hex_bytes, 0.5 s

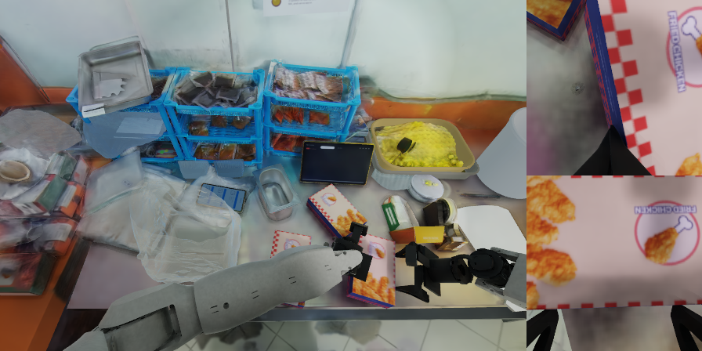R 376 744 200, -56 81 19, 30 -1 95, 90. L 250 754 223, 35 92 18, 86 -23 -46, 0. Base. Head 0 55. Camera 849, 0 82 58, 100 0 0

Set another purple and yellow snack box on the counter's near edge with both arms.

67A7E5A377C780B82E00073D744A927FA7F580EFFF8008007FD800800
